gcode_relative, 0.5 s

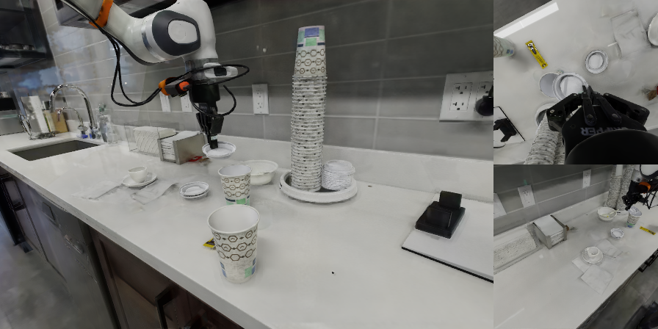R 607 -95 171, 2 -1 -100, 37 93 0, 8. Camera 126 -581 332, 75 58 -32, 59 -81 -7

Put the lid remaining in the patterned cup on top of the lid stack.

G91 G1 X8.7 Y74.4 Z-59.4 A0.3 B0.2 C0.1 S0.4
